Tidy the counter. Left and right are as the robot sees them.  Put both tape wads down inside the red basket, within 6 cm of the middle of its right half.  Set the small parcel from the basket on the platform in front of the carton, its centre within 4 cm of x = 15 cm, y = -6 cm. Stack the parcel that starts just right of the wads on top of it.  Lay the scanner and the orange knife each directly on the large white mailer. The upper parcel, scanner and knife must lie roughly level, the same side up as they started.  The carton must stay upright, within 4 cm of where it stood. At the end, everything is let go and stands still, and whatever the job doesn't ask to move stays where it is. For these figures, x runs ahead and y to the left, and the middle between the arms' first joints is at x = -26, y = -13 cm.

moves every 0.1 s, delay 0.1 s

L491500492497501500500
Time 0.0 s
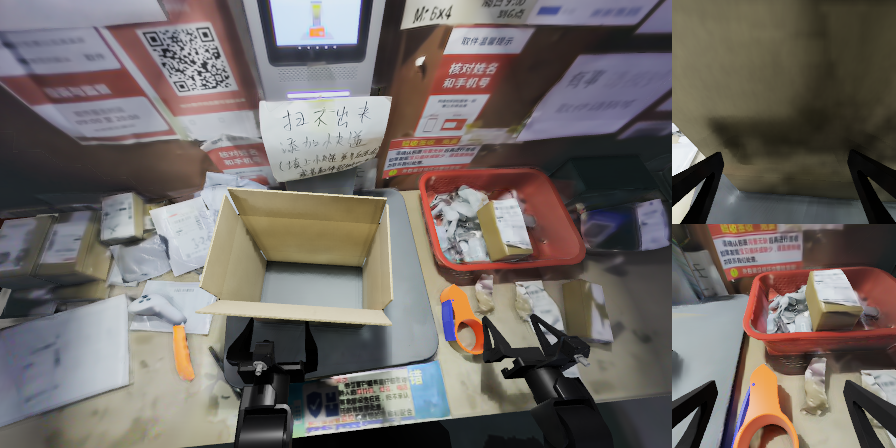C564 R590636268495536593600504504099e606648152 L478635267498536593600501502099e468647150

R500499502 L483501483494502500500
R501499502 L464498475492500502500
L455500469489498501500
L448501484489490500500
L445502499490484500500
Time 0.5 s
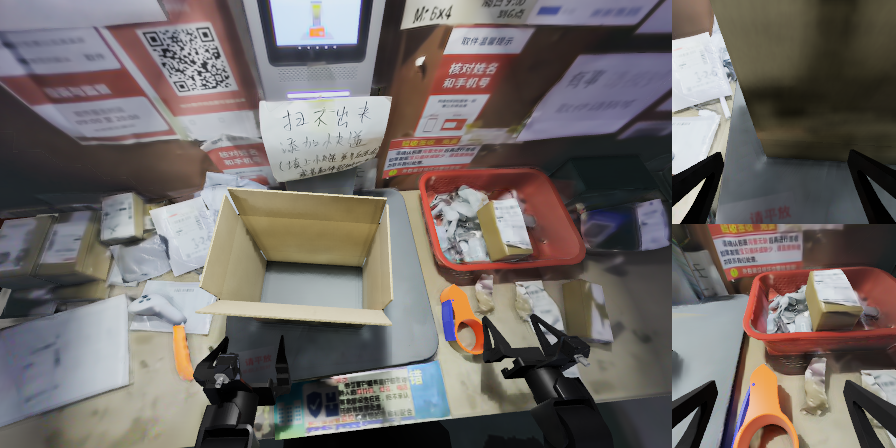C564 R590636268495536593600504504099e606648152 L464637258498550586600498504099e460644146

L447503515491479498493
L445505525491476498493
L447509527491476496493
L448515525491476495500
L449520524491475494494
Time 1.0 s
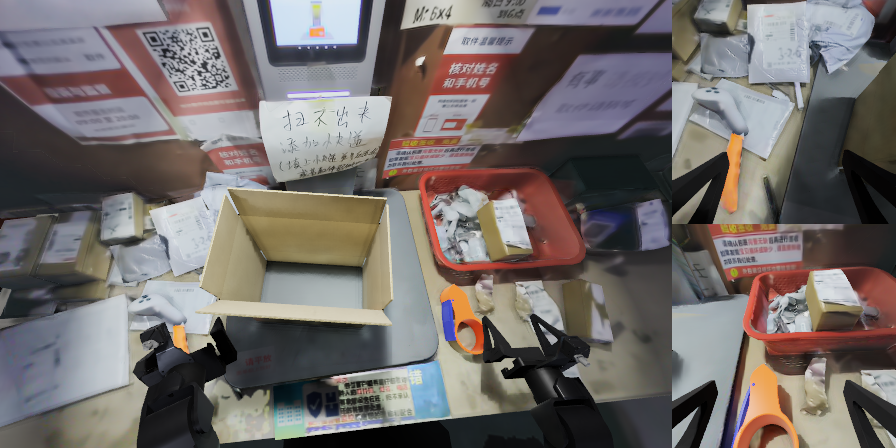C564 R590636268495536593600504504099e606648152 L435638263467564569590499543089e457643161

L450522524490475492495
L454523524491477491494
L453524522492478492500
L459527518492481492500
L461526516492483493500
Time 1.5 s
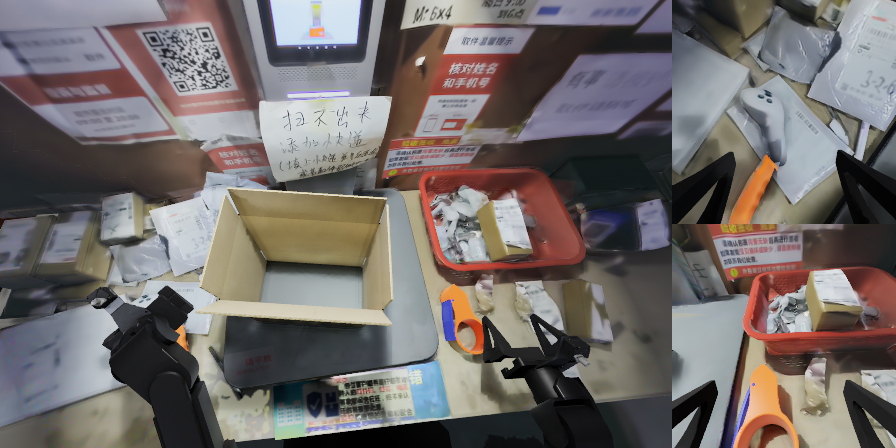C564 R590636268495536593600504504099e606648152 L410646273452576543563497577080e457637184

L470526512494488495500
L479526509495493496500
L488526503496497498500
L493523503497499498500
L496515502
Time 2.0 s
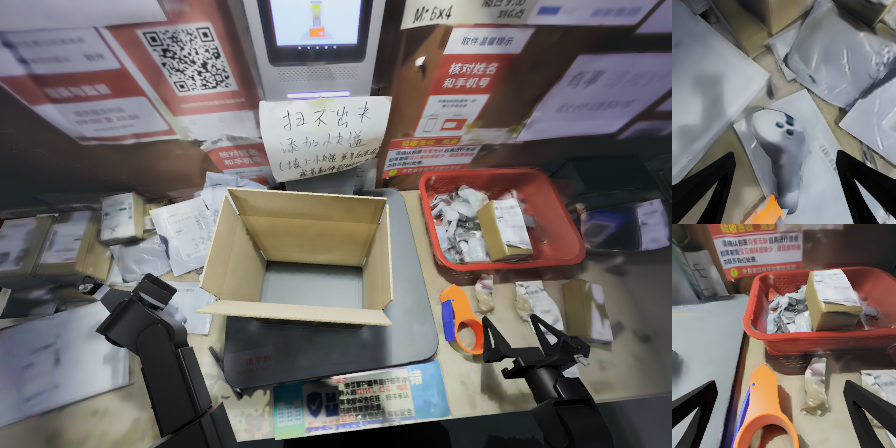C564 R590636268495536593600504504099e606648152 L398657278449581529550500587080e454631196

L496509503
L497503502
L499501502
L499499502
L499500502
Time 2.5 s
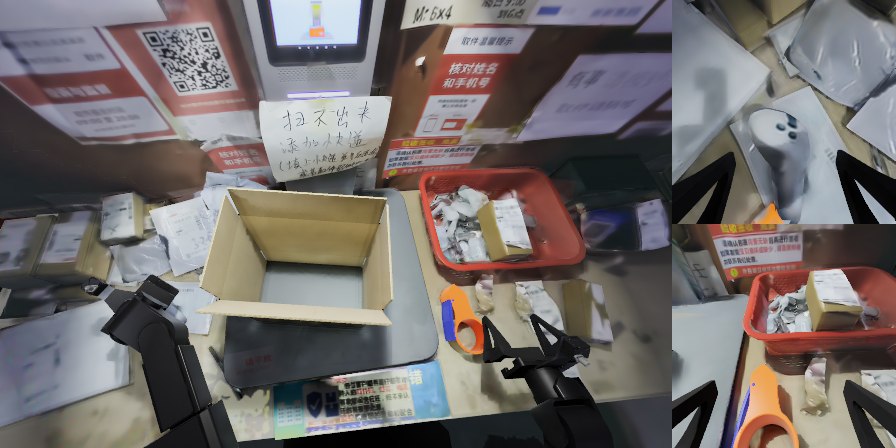C564 R590636268495536593600504504099e606648152 L397660278450582528549500587080e454630197

L499499502
L499499502
hold
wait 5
L496510501500499500500
L492521502
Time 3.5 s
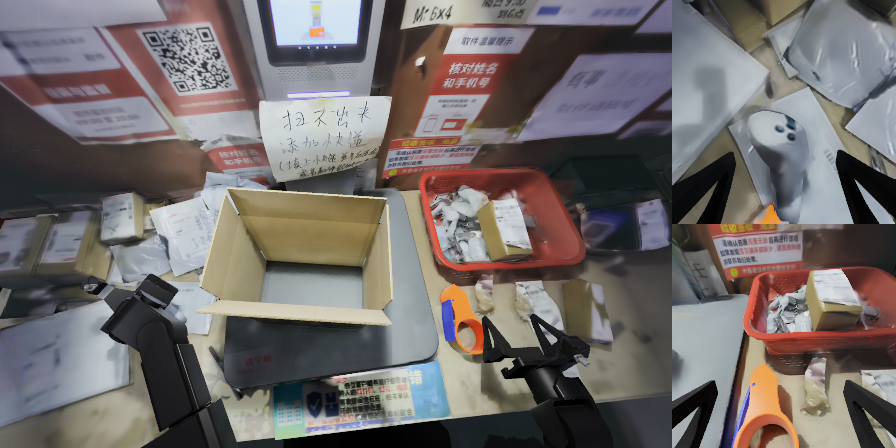C564 R590636268495536593600504504099e606648152 L396661279450582529549500587080e454630197

L495529499499499499500
L499530496
L502523497
L503517498
L503509500499500500493
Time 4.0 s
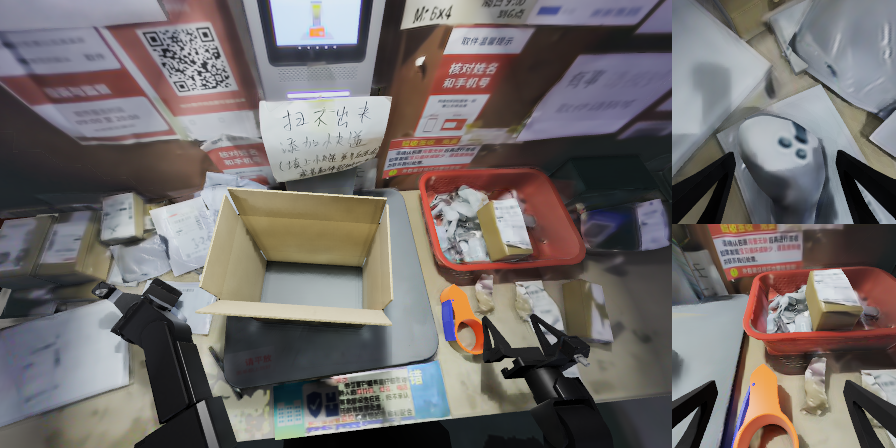C564 R590636268495536593600504504099e606648152 L393671279449582528548500588080e453629198

L503504500499500500493
L503501501
L503500501
L503500501
L503500502
L502500501500500500460
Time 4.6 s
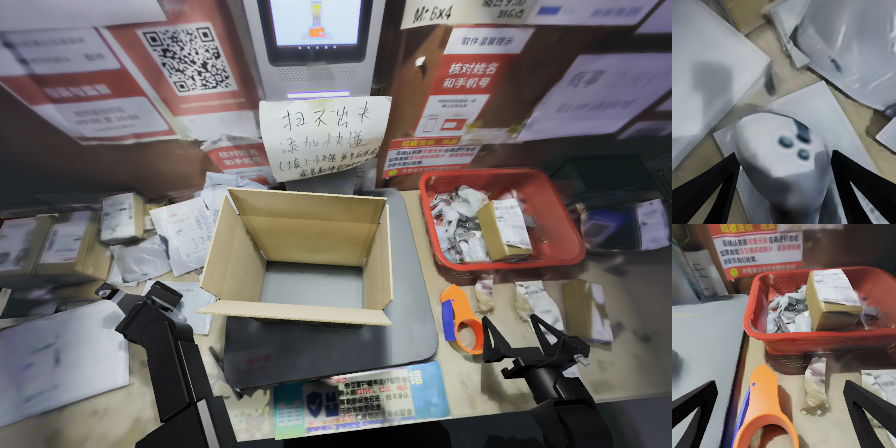C564 R590636268495536593600504504099e606648152 L394672279450582528548500588073e453629198

L501500501500500500460
L501500501500500500460
L501501500500500500460
L501500500500500500460
L501500500500500500460
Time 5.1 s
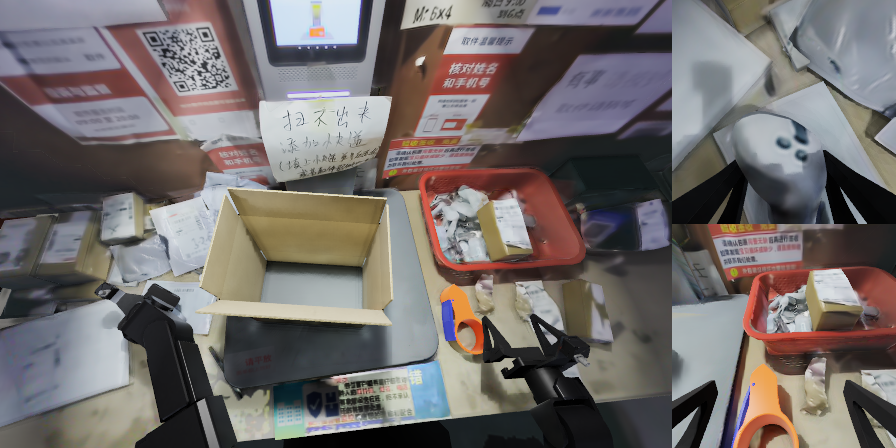C564 R590636268495536593600504504099e606648152 L394672279450582528548500588056e453629198

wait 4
L500488500
L500475500
L486470496501504502490
L472470490502507503490
L447480473500509504490
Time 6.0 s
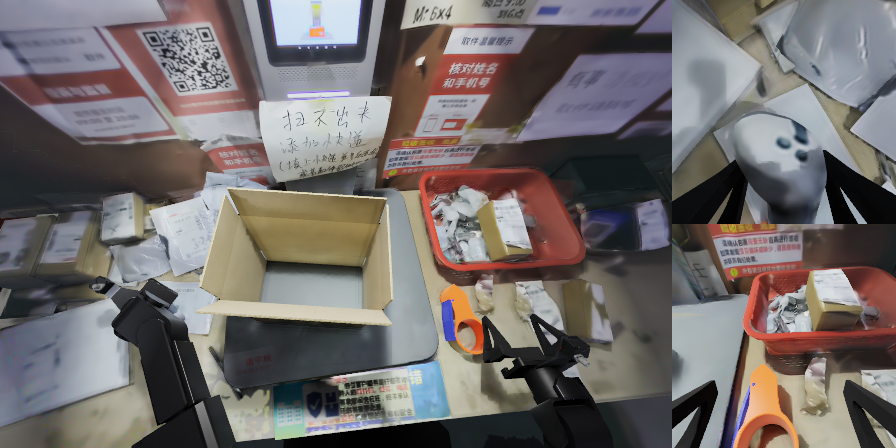C564 R590636268495536593600504504099e606648152 L395665280454584530553498585056e451628197

L430486463499512504490
L424493458498511503490
L427498461498511503490
L446509468497509501490
L461519471496505500490
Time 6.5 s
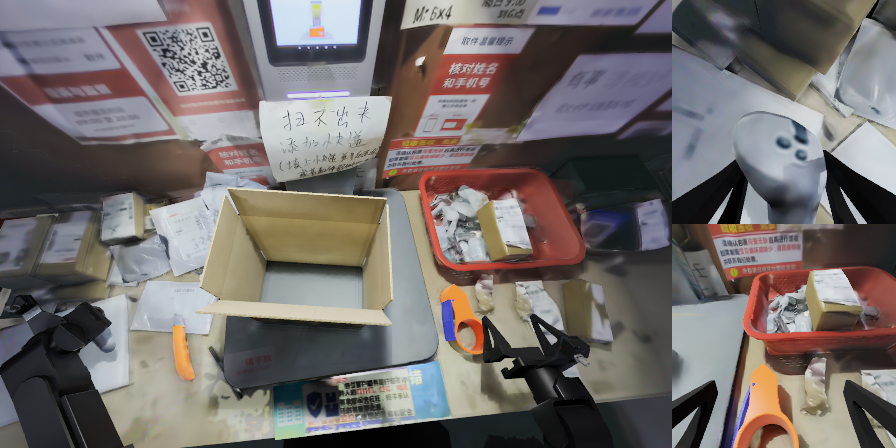C564 R590636268495536593600504504099e606648152 L366659268460581543572499569056e432622184

L479525480497502499490
L490529486497500498490
L495523492
L496516495
L495505499
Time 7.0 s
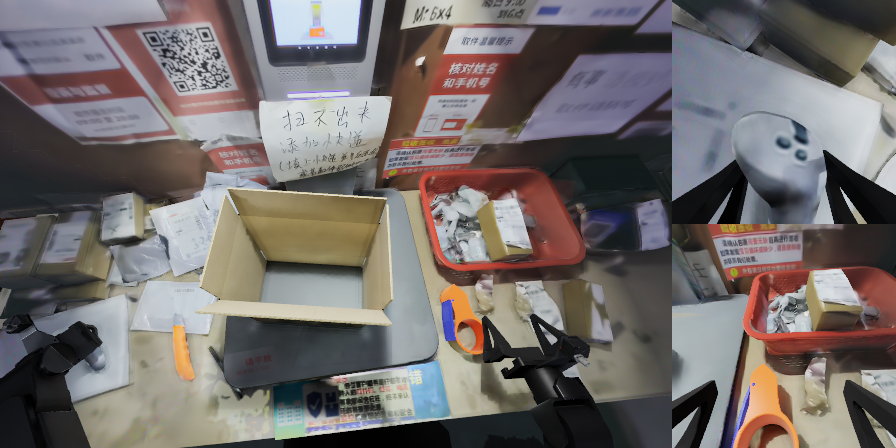C564 R590636268495536593600504504099e606648152 L360671261463583542575500566056e426618181

L494501500
L494500498
L494499497
L495498496
L495498496
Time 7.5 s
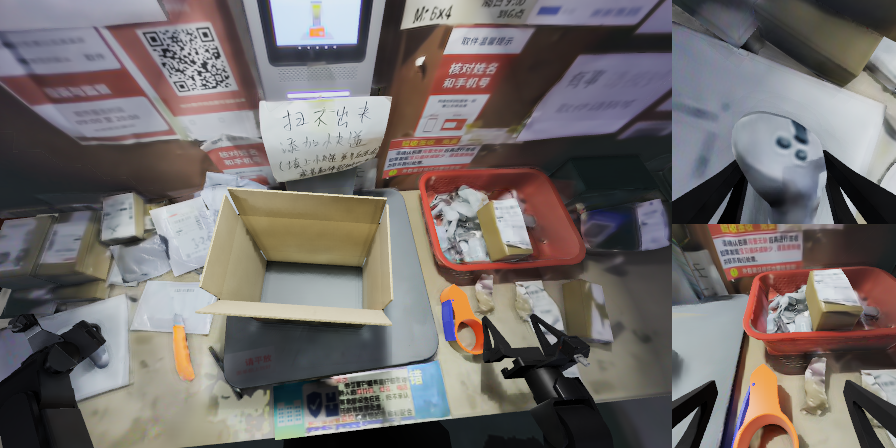C564 R590636268495536593600504504099e606648152 L360672262463582543575499566056e426617182

L495498496499500501522
L495498496499500501522
L495498497499500501520
L497499497
hold
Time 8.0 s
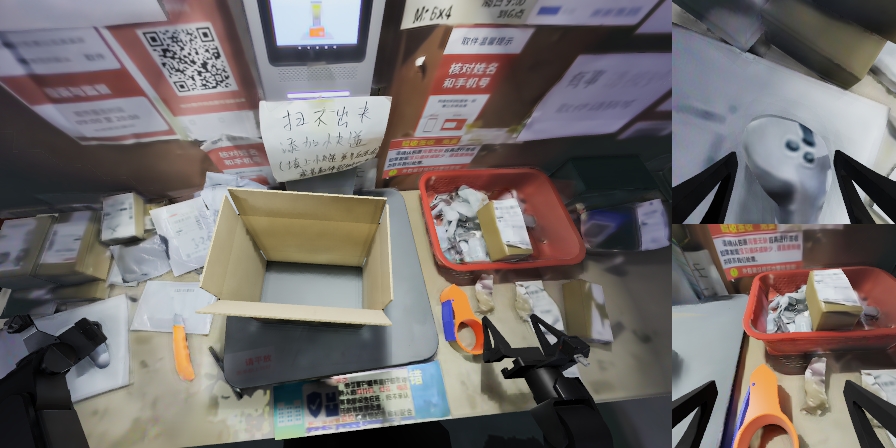C564 R590636268495536593600504504099e606648152 L359671262462582542575500567076e425616182

L501502500
hold
L501502500
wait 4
L501492500
L501483499
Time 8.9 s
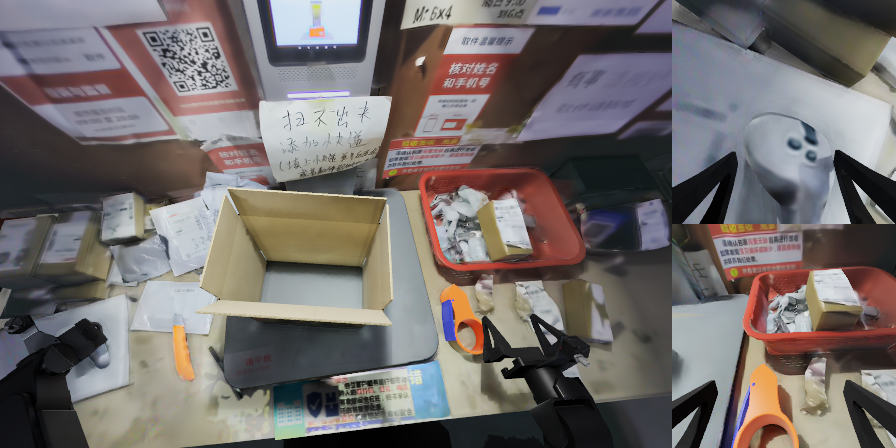C564 R590636268495536593600504504099e606648152 L359672261463583541575501567077e425616181

L501469500
L501464497
L507471497502502502500
L513480499502503501500
L527492496500504500500
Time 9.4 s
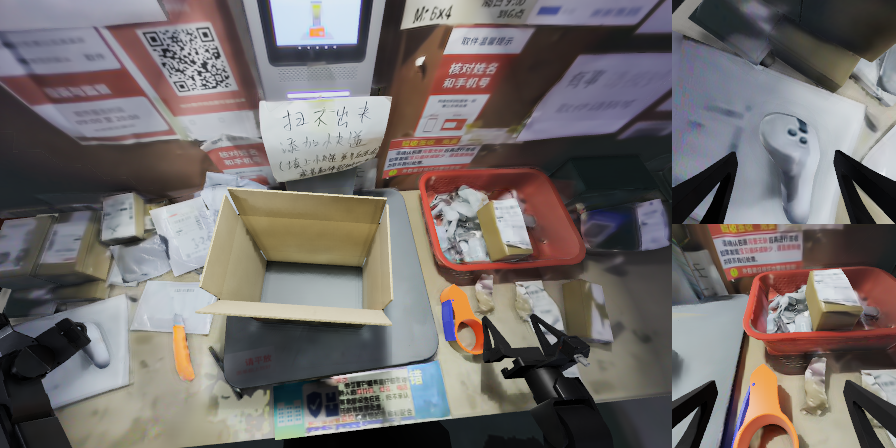C564 R590636268495536593600504504099e606648152 L360659260463584541576502565077e426619177

L538499493499506499500
L554503490498509498493
L561502488497510498493
L566499489498511499492
L566497489499511499500
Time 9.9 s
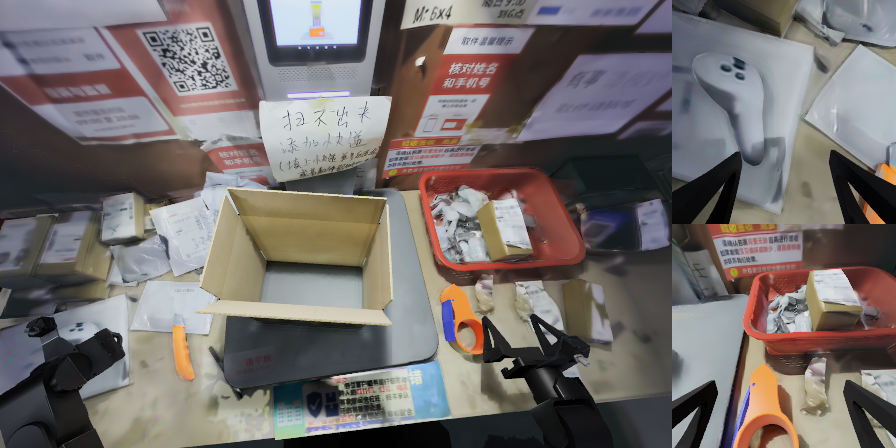C564 R590636268495536593600504504099e606648152 L384661255473588538583502555069e435630169

L566497489499511498494
L565499489498511498500
L551506494499509499500
L538512498499507499500e507505488
L519517500499504499500e499500492
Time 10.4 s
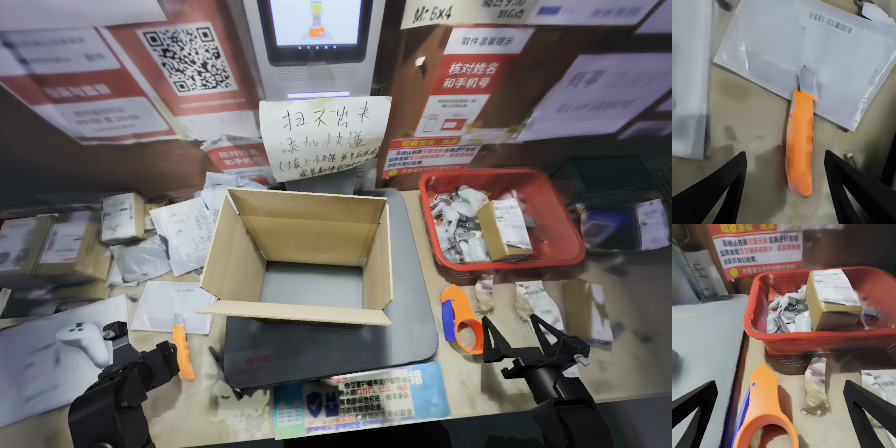C564 R590636268495536593600504504099e606648152 L413663252484591538591499541061e445638161

L507518501
L498515499
L498514498
L499508499
L500504499
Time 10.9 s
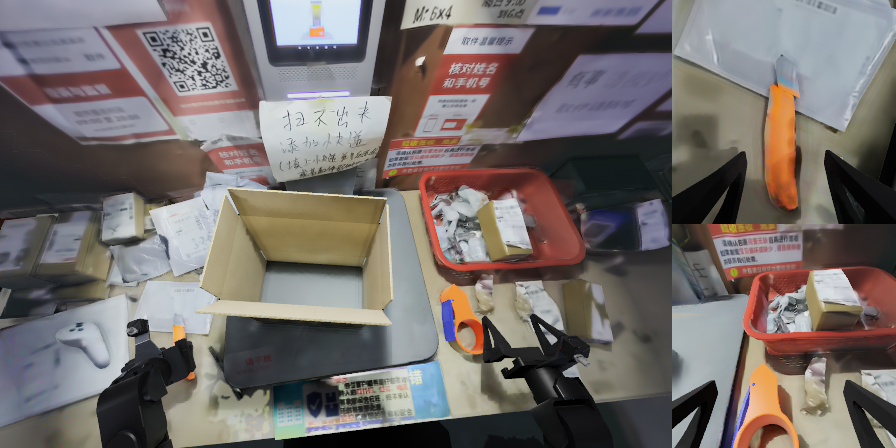C564 R590636268495536593600504504099e606648152 L416669254485591539592499538061e446638160

L500502498
L500502499
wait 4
L500508499500501500500
L499516499500503500500
L499521496
L498520494
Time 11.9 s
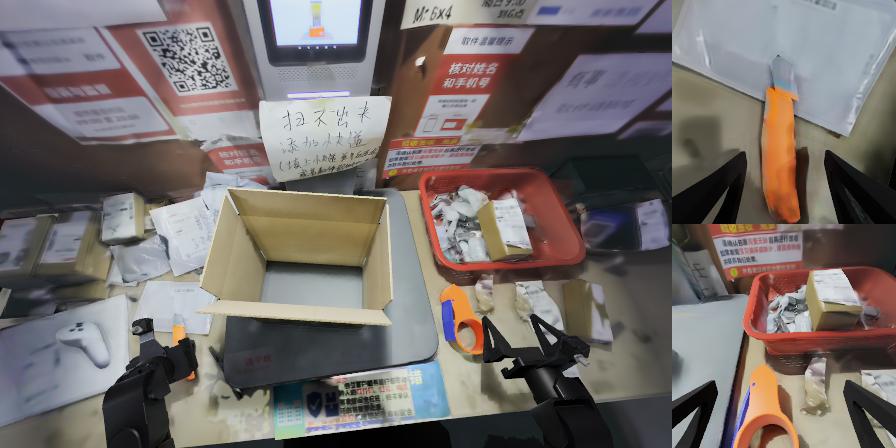C564 R590636268495536593600504504099e606648152 L416673255485590540593499536061e446638160

L498515494
L500512495
L500509496
L500506496
L500504496499500500495
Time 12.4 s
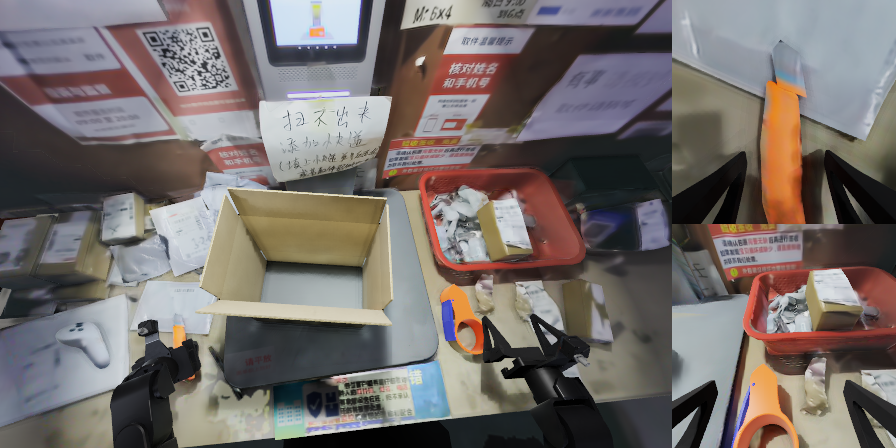C564 R590636268495536593600504504099e606648152 L416677255486591539593499536061e446638160

L500503496499500500495
L500503496
L500502497
L500501498
L500501498
L500501498499500500460
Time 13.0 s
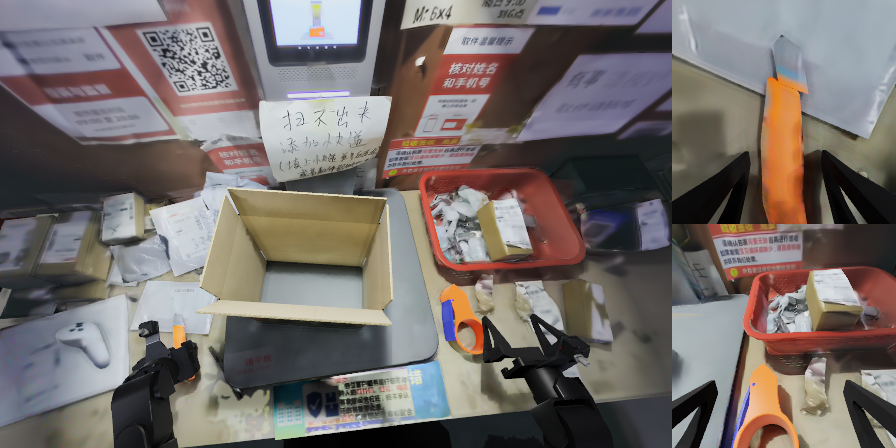C564 R590636268495536593600504504099e606648152 L416678254486591539593499536056e446638160

L500501499500500500460
L501501500500501500460
L501500500500500500470
L501500500500500500470
L501500500500500500470
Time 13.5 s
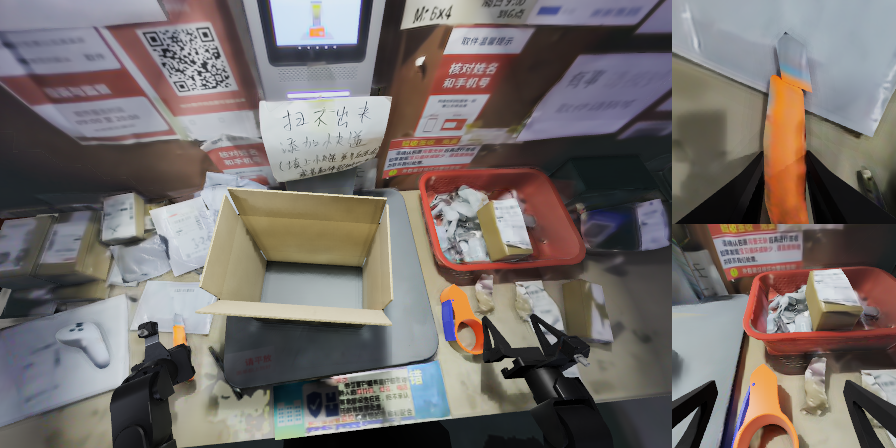C564 R590636268495536593600504504099e606648152 L415678253485591539593500536031e445638159

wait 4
L500488500
L500476500
L485467501502496501490
L472461504504492502490
L448461502504486502490
L433461504504482502490e472481513
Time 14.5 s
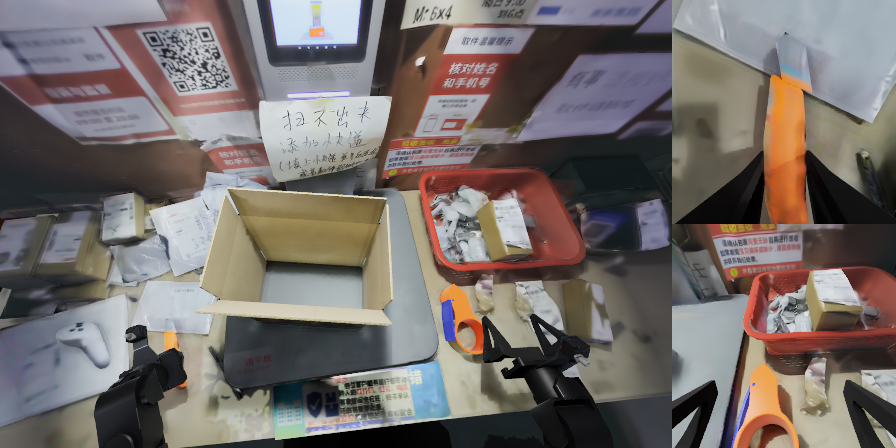C564 R590636268495536593600504504099e606648152 L411672250484593534591500542031e443637159

L425465504504480502490e469477518
L424474499502480502490
L427487496502478500490
L428492497502478500490
L432497496501480499490
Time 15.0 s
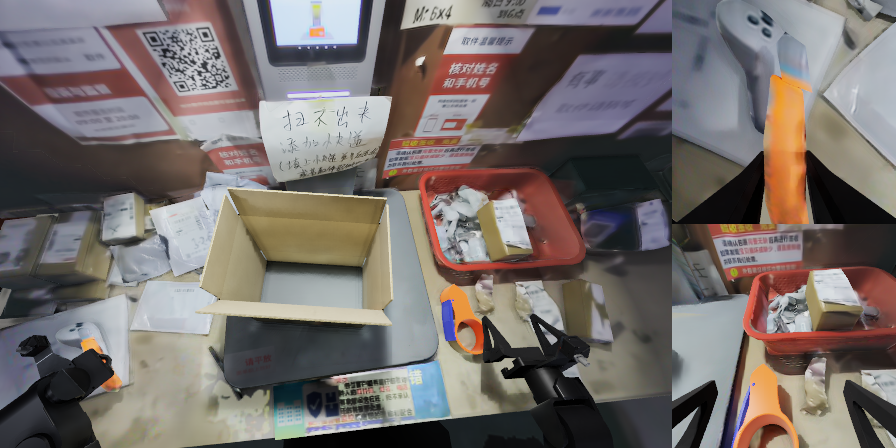C564 R590636268495536593600504504099e606648152 L378662247471591529571500570031e432628166

L437500495501482499490
L451503495501486499490
L463504496500489498490
L475506498500492498490
L481506501501494499490
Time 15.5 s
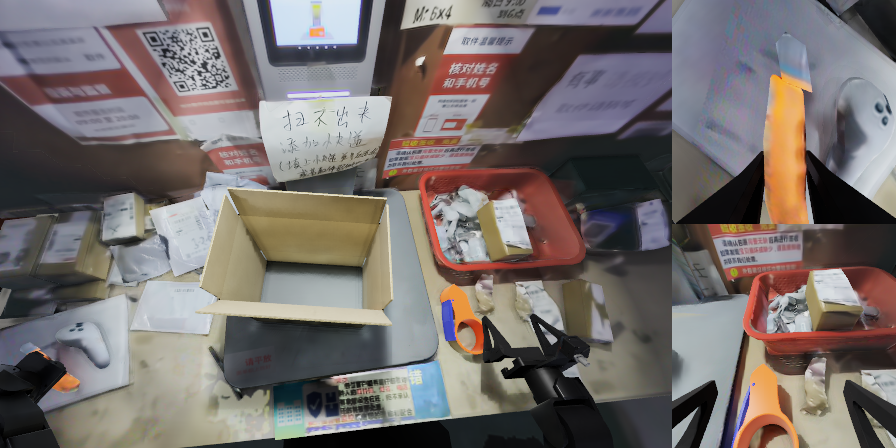C564 R590636268495536593600504504099e606648152 L355666244465591522553500585031e424618175

L488509501501496500490
L493511502
L495508503
L495503504
L494498504
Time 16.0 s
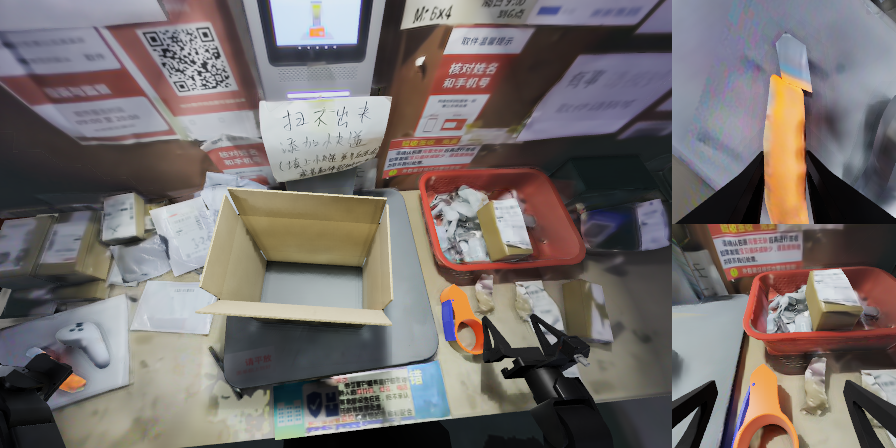C564 R590636268495536593600504504099e606648152 L352674243465591520549500587031e423615179

L496498503
L497498502
L498498502
L498497502
L498497502
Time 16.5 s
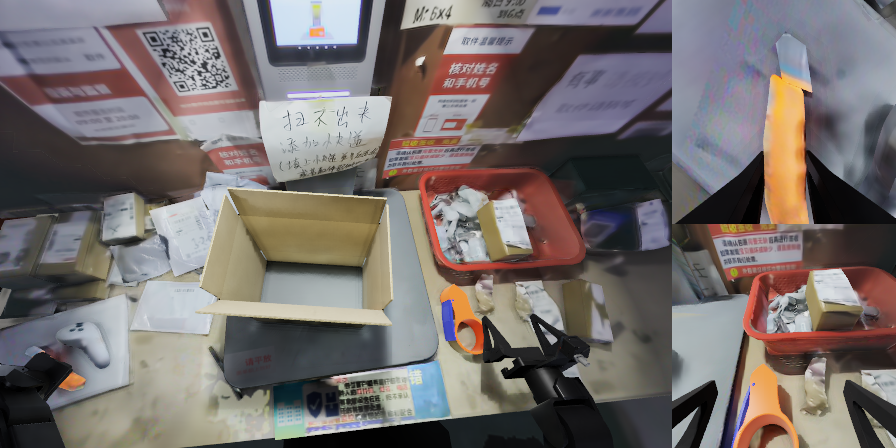C564 R590636268495536593600504504099e606648152 L351675244464591521549500587031e422614180

L498497502501499499522
L498497502501499499522
L498497502501500500520
L498498500
L497498499
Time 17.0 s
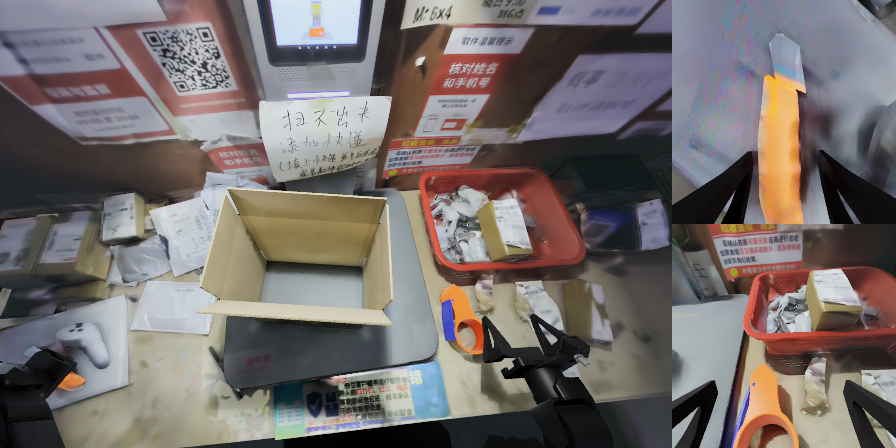C564 R590636268495536593600504504099e606648152 L351675245465591521549499587051e422613181

L498498499
L498498499
L499498501
L500498501
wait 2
L500492500
L501485500
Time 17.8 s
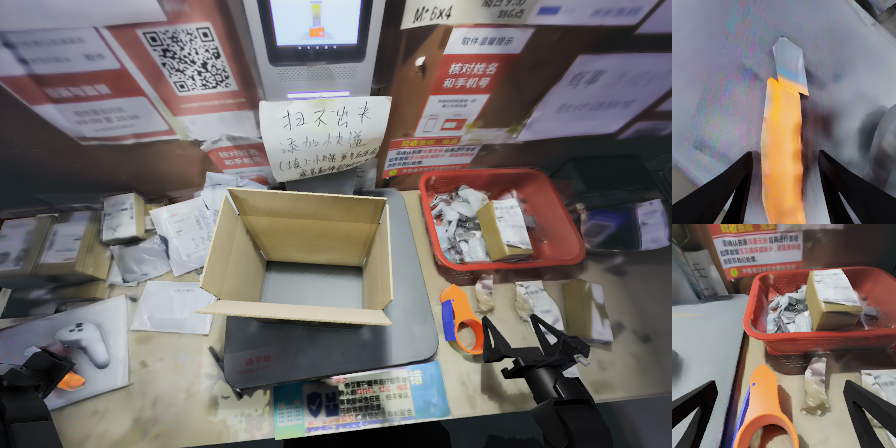C564 R590636268495536593600504504099e606648152 L351674244465591521549499587052e422613180

L502476499
L505470499
L508472499502503503500
L512478501503505503500
L521485497503506503500
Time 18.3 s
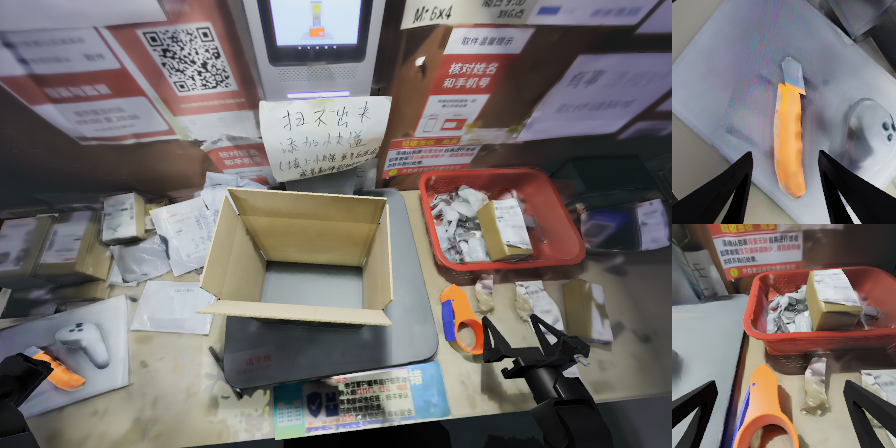C564 R590636268495536593600504504099e606648152 L352661242464591521550500587052e423617174

L526487496504507503500
L532485494505510504500
L535481493506511505500
L539476490507512506500
L543474490507513506500
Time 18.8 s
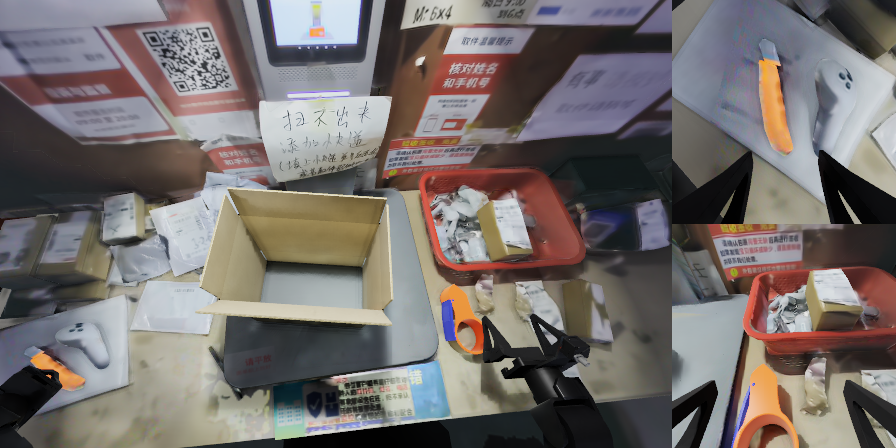C564 R590636268495536593600504504099e606648152 L365653239462587532562498578052e428626161

L546471487508514507500
L550469487509516507500
L554468483508516508500e512505453
L556467482508516507500e509500453
L549470484507515508500
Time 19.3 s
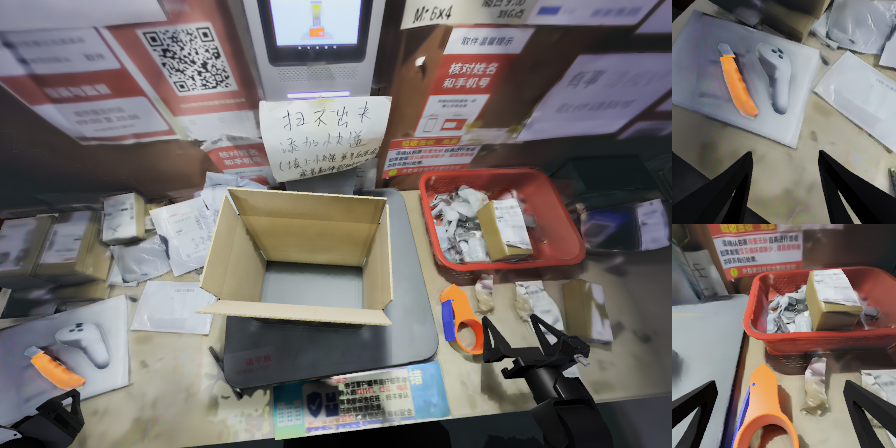C564 R590636268495536593600504504099e606648152 L388639232465578552581497559052e436632142

L542475489507513506500
L528484492504508503500
L517491493502504502500e498494483
L509497496e497495489
L506502496
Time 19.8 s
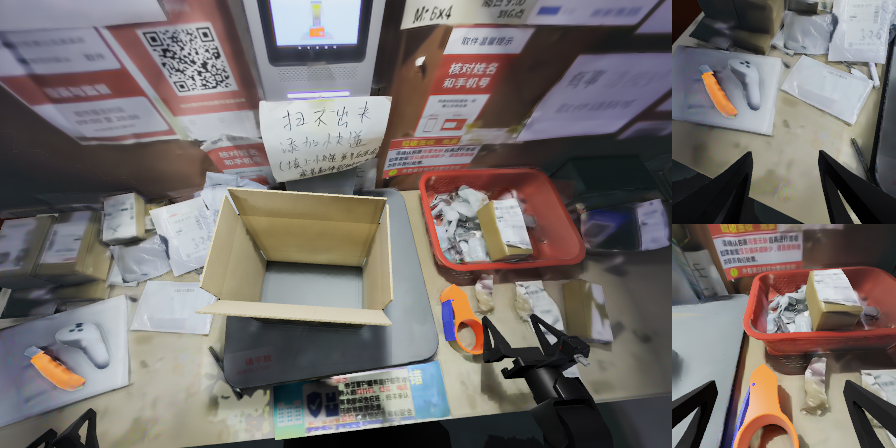C564 R590636268495536593600504504099e606648152 L403630228468570563589499546052e438631130

L503500500
L503500501
L503500501
L503500501
L502500501
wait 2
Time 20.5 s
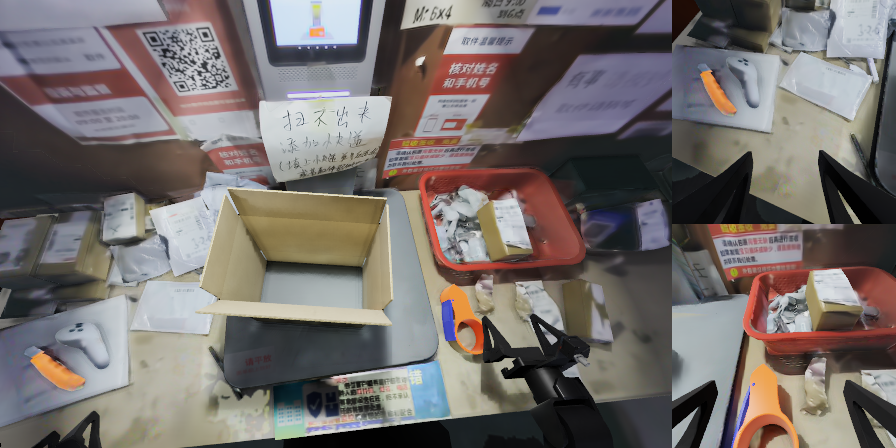C564 R590636268495536593600504504099e607647156 L404630228468571563589500545052e438630129

hold
R505497511496500500500
R510494522492500499500
R519485541489500499500
R528486550484501498500
R534485559482501497500
R533489560480500498500
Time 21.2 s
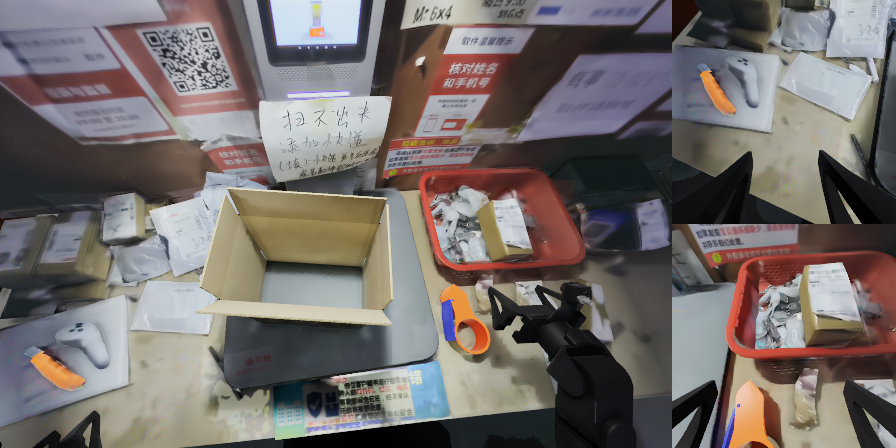C564 R595632284495556583600503504099e610643176 L404630228468571563589500545052e438630129

R534496555481501498500
R531502550482501498500
R526510540483501498500
R521513534485501499500
R515519525489500500500
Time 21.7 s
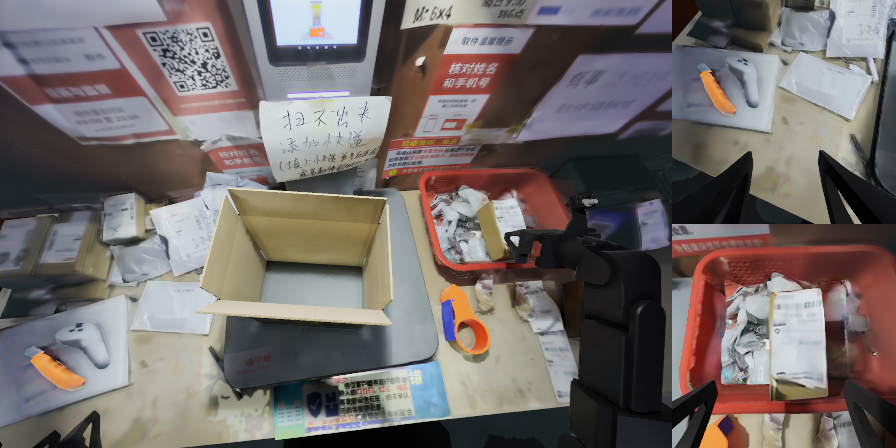C564 R608628310497577564600501503099e618627208 L404630228468571563589500545052e438630129

R512523519491500500500
R508525511494501499500
R506523508496501499500
R503518504e506495502
R503513503e506495502
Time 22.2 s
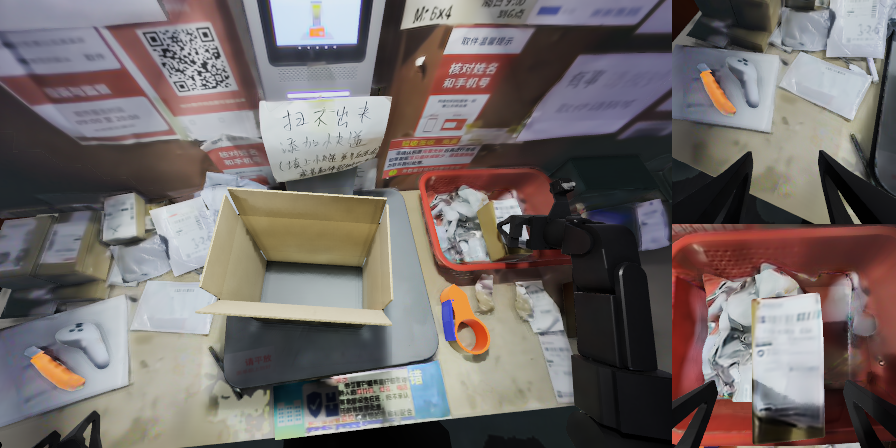C564 R611637318497583556600501503099e619619215 L404630228468571563589500545052e438630129

R504507501
R505503500
R504500499
R504500500
R504500500
R503500500
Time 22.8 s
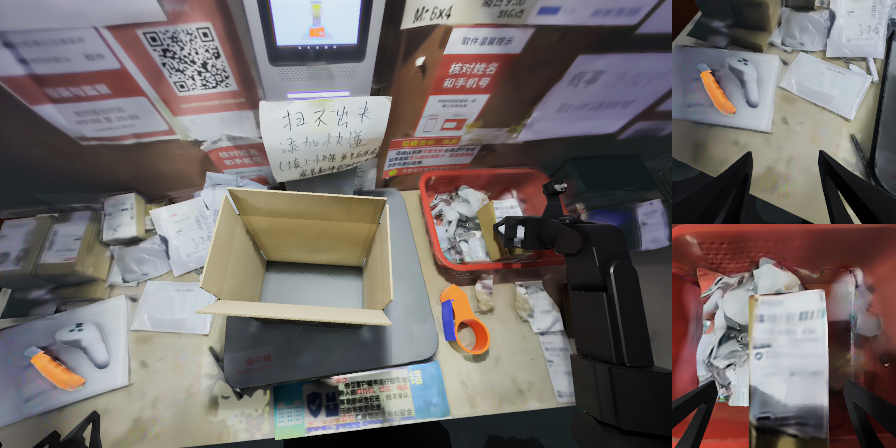C564 R611639319498584555600500503099e619618216 L404630228468571563589500545052e438630129

R502500499
hold
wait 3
R500512502501500500500
R501523505501499499500
R501531500
